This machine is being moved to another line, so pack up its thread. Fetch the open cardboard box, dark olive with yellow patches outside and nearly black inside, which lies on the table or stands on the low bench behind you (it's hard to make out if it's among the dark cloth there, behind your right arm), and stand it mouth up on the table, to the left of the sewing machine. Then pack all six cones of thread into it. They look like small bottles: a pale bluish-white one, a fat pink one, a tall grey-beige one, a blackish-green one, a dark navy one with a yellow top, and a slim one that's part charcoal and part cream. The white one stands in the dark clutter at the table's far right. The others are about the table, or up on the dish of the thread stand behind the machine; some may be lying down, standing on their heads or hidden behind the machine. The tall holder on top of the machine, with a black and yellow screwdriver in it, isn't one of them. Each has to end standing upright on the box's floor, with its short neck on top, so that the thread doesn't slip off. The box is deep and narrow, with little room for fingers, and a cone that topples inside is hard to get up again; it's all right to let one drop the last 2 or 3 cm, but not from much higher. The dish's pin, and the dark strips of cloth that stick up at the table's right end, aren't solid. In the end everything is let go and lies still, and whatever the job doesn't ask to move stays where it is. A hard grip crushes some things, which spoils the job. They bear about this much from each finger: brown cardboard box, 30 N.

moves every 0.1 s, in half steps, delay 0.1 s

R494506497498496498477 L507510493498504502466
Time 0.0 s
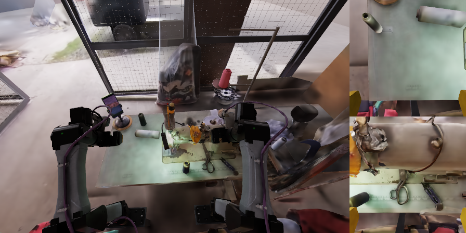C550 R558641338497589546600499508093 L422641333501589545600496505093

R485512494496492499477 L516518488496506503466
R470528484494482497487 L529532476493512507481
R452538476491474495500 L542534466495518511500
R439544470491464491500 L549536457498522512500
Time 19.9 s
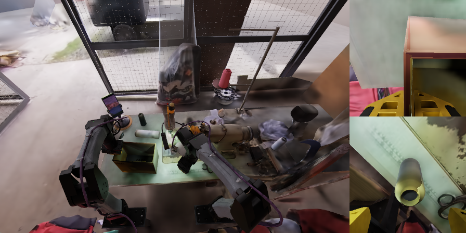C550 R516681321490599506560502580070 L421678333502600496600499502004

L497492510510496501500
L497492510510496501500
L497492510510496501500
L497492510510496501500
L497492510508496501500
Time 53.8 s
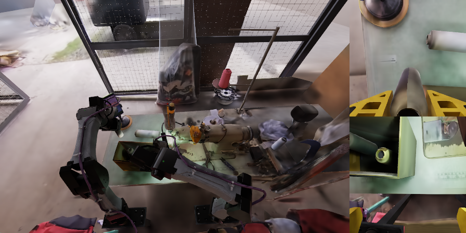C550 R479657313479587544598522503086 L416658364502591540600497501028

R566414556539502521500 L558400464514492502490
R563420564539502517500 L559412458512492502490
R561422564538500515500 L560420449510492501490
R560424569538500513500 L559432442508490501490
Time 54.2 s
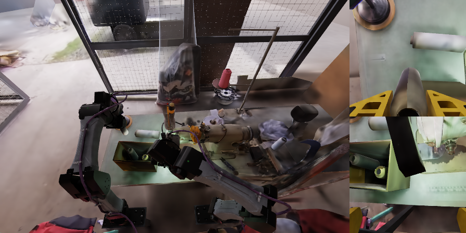C550 R490648319474580554596528505086 L428648360503590543600497499028

R556428569538498513500 L556440440506490501490
R554434571538496511500 L547452441506490501490
R550440570538494511500 L537462447504490501490
R546440570538492511500 L524472454506490501490
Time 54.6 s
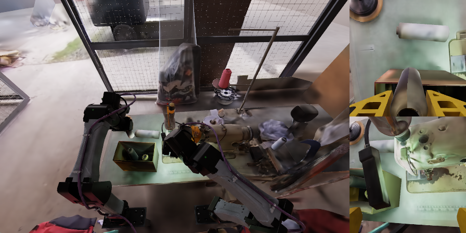C550 R502643329476573563596527505086 L439643353503591541600497499028

R544440571540490511500 L519480459504490501490
R542438573542490510500 L514486466504490501490
R542436573544490510500 L512486470504492501490
R540434573545490508500 L507488475504492501490
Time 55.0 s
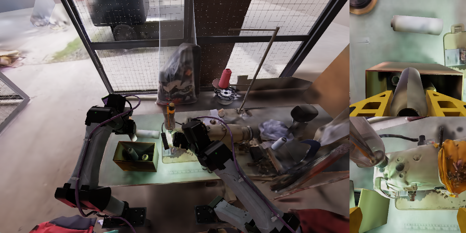C550 R513642339477568569596526506086 L444643348502592539600498500028

R539430576547490508500 L505486477506494501490
R539428577549490505500 L503486477506494501490
R539426579549490505500 L505484479506494501490
R537426582551490503500 L505484479506494501490
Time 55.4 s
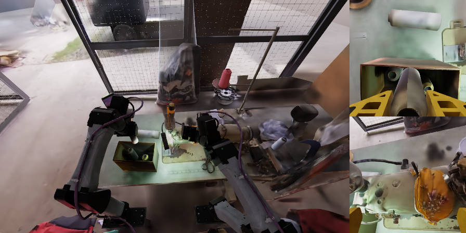C550 R523642350478561576597525508086 L446644345502593537600498501028

R538430584551490503500 L505486479506494501490
R536434586549490501500 L500486482508494501490
R538434588550492499500 L496484486508494501490
R540428587552492499500 L493482491510494501490
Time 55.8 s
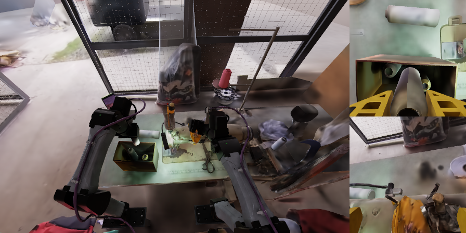C550 R532640361478552582597524510086 L447644343501593536600498501028

R542426585552492497500 L493480493510496501490
R544424585554492497500 L493480493510496501490
R544422583554492495500 L493480493510496501490
R545422581554492495500 L495482495508496501490
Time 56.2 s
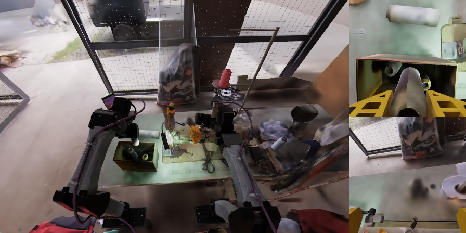C550 R541640373479543588597522513086 L447643343501593537600498502028

R547422580554492493500 L496490501506498501490
R549418578555494492500 L499498504
R549414578557494490500 L501502506
R551406576559494490500 L503500506
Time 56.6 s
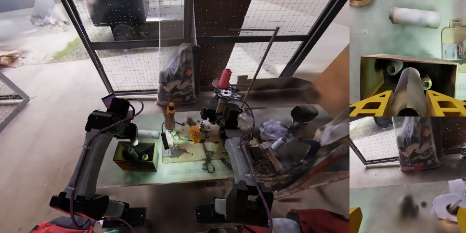C550 R550641385479534592597520515086 L446642341500592539600499503028

R553398576561494490500 L503500506
R553390576561494488500 L503500506
R553382576565494487500 L501500506
R552380572565494485500 L501500506
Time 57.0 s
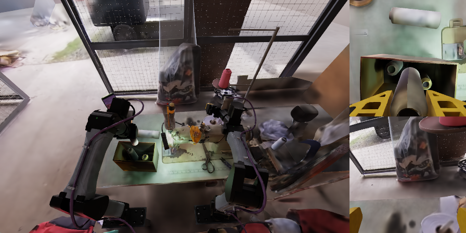C550 R559643397480524595597517516086 L446642342500592539600499503028

R551386566563496485500 L501500504
R546392556559496486500
R541394547554496485500
R531396536551496487500
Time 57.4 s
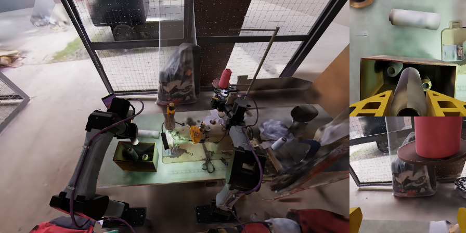C550 R568641408480510597597512519086 L447642342500592540600499503028

R528398528549496487500
R521404519545496488500
R520410515541498488500
R516414512537498491500
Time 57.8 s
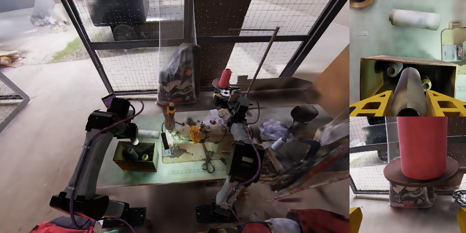C550 R572638414479501598598508520086 L447642342500592540600499503028

R515416510535498491500
R515418508533498491500
R515422508533498491500
R517424508531500492500
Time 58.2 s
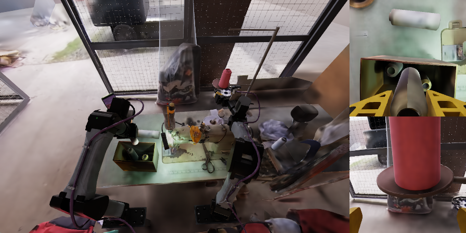C550 R574637416479497598598506521086 L447642342500592540600499503028

R515426508531500494500
R512428502529500494500
R508428497529498494500
R507426493527498494500
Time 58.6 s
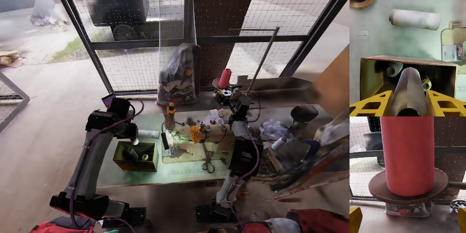C550 R576636418479495598598504521086 L447642342500592540600499503028

R505426493525498495500
R505430493525500495500
R505430495524500495500
R503438494522500497500
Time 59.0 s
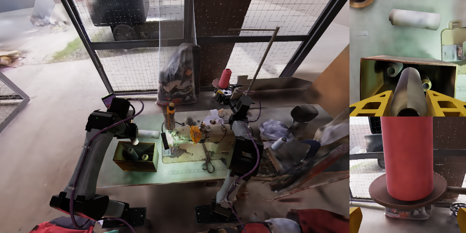C550 R576634418479492597598503521086 L447642342500592540600499503028

R503454494518500498500
R499474496512500498500
R500488498
R500496500
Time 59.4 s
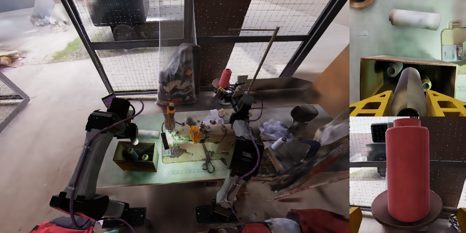C550 R577627418479484596598500522086 L447642342500592540600499503028

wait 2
R500504502
R500504502
R500504500
R500504502
R500504500
R500504500
R500504500
R498498512 L502504498500498500490
R493492525 L502508498500496500490
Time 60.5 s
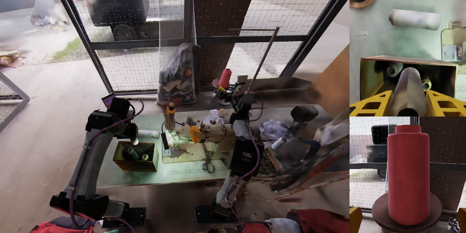C550 R577626418479483596598499522086 L447642342500592540600499503028

R491490536 L503516495500492500490
R489496540 L505518493502490502490
R487506538492500501500 L505518491504488501490
R485512536492500501500 L503512492508488501490
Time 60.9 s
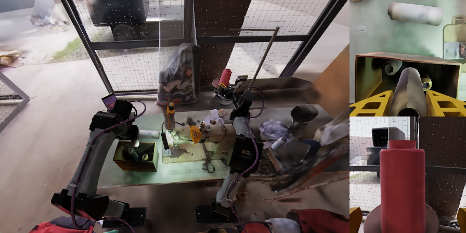C550 R578623422478481596598498522086 L447647342499593536600499505028

R486514530492502501500 L497506492510490501490
R487514526494502501500 L497504494512492500490
R489512524494504501500 L497510496512494502490
R489508526494504501500 L498518498512496502490
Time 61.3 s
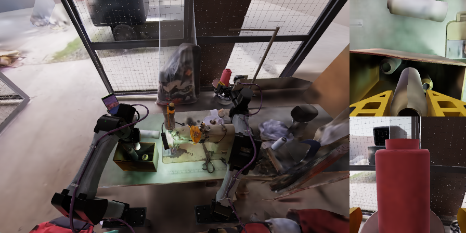C550 R576623426477482596597499523086 L448652341498594535600499508028

R489508526496504501500 L498532502512496500490
R491508525496506501500 L497540505512496500490
R493512519496506501500 L497548508514496500490
R496512515494506501500 L500550512514496500490
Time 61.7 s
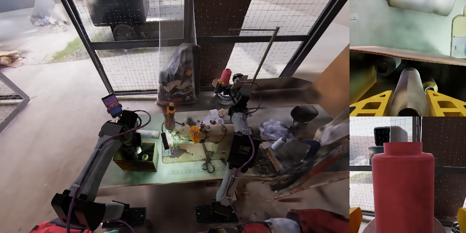C550 R575622428476482595597499524086 L448662339497594533600500508028

R495510511496506501500 L500552516516496500490
R497508508496506501500 L501552520518496500490
R495510509496506501500 L499544520518496500490
R495510509 L499534520518496500490
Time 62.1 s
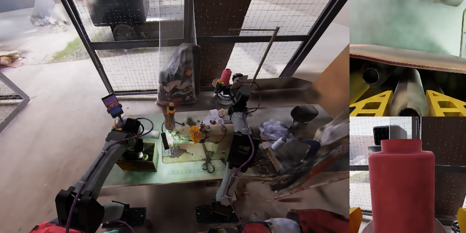C550 R575623429477483596597499523086 L448675339497595532600501508028

R495508507 L499518522518496500490
R499506504 L499514520518496500490
R502502502 L498508516516496500490
L498508512512496500490
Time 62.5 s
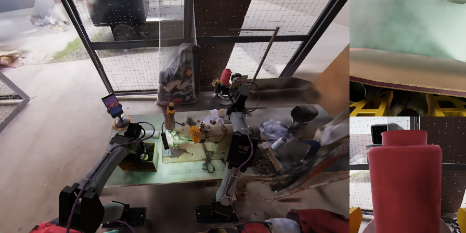C550 R575624430479484596598500522086 L448683341497594534600500508028

L497502510512496500490
L497502510510496501490
L497504506508496501490
L497504506508496501490
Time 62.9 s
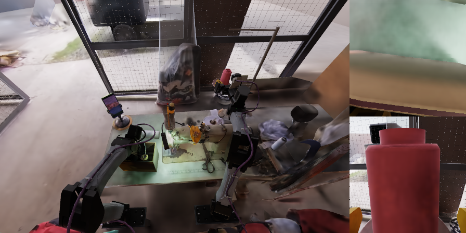C550 R575624430479484597598500521086 L448686341498593536600499508028

L497506505508496501490
L497506505506496501490
L497500505506496501490
L497494506506496501490
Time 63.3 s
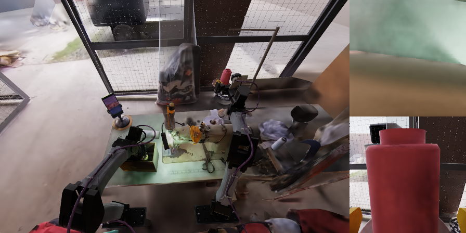C550 R575624430479484597598500521086 L448688341498593537600499508028

L496496503506496501490
L494496501504496501490
L496496501
L496496499
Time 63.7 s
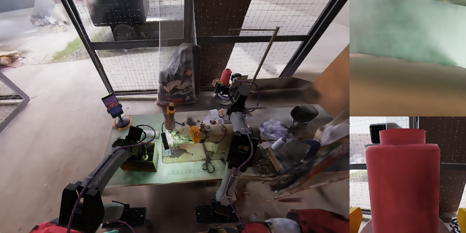C550 R575624430479484597598500521086 L448688342498592538600499508028

L496496499
L496496499
L495496497
L497496496
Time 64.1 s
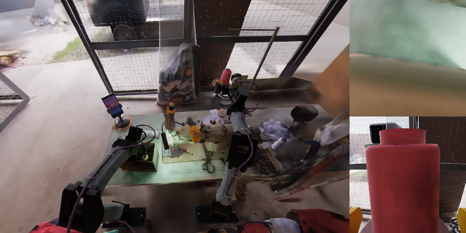C550 R575624430479484597598500521086 L448688342497592539600499510028

hold
hold
hold
hold
R498500500500498500460 L502498500500502500514
